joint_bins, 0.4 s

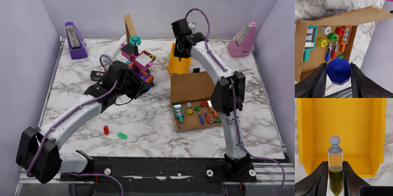R joints 24 133 130 -50 22 27, 537 -115 135, 65 -11 -75, -17 -99 -1, 13. L joints -32 73 56 -17 7 -76, 300 55 204, 62 -53 -57, 33 -49 81, 23. Camera -175 60 936, 50 -1 -87, 0 -100 1

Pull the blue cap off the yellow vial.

127 130 124 133 125 124 0 128 128 128 128 128 128 31
